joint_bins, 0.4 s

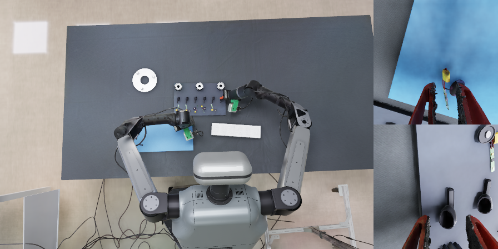R joints 20 151 -98 0 -54 -131, 503 -108 32, 2 48 -88, 2 88 48, 27. L joints -17 153 -66 26 89 73, 362 121 29, 0 0 -100, -33 94 0, 16. Camera 170 116 1482, 13 -1 -99, -4 -100 0

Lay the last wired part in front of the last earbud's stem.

130 125 130 130 127 127 85 129 128 129 129 128 126 46
